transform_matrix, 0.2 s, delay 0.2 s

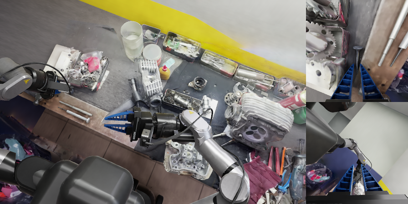R 252 63 272, -40 89 23, 73 15 67, 22. L 326 412 15, 23 -12 -97, -94 -27 -19, 17. Camera 182 -132 1004, 26 11 -96, 41 -91 0
right matrix: -0.557 0.728 -0.400 0.252 -0.437 0.153 0.886 0.063 0.706 0.668 0.234 0.272; gripper: 0.022
left matrix: 0.234 -0.944 0.231 0.326 -0.957 -0.265 -0.116 0.412 0.171 -0.194 -0.966 0.015; gripper: 0.017

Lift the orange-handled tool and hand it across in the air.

right matrix: -0.557 0.729 -0.399 0.253 -0.436 0.153 0.887 0.063 0.707 0.668 0.233 0.272; gripper: 0.021
left matrix: 0.263 -0.937 0.229 0.315 -0.944 -0.299 -0.140 0.381 0.199 -0.179 -0.963 0.072; gripper: 0.046
